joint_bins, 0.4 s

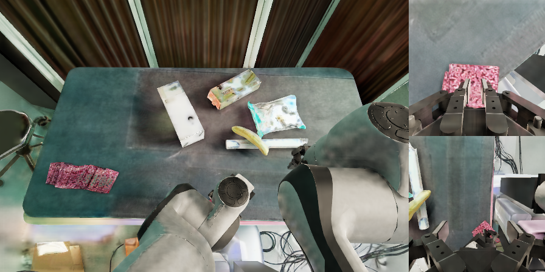R joints -1 -40 0 -154 1 112 44, 323 -254 300, -3 2 -100, -100 1 3, 85. L joints -72 15 20 -147 -15 159 -39, 292 -87 43, -1 0 -100, -70 -72 0, 17. Camera 206 -25 866, 41 0 -91, 0 -100 -1

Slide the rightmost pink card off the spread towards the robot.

128 128 128 128 128 128 128 255 128 128 128 128 128 128 128 52
